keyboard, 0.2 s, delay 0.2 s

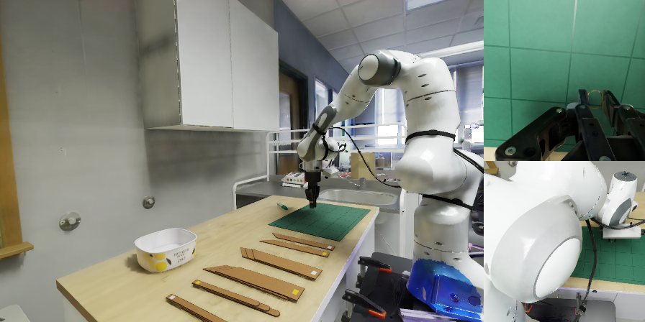R 330 302 1107, 0 100 -1, -60 -1 -80, 18. Camera 362, 0 7 100, 100 4 0

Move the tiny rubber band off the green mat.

> a23 w3 x18
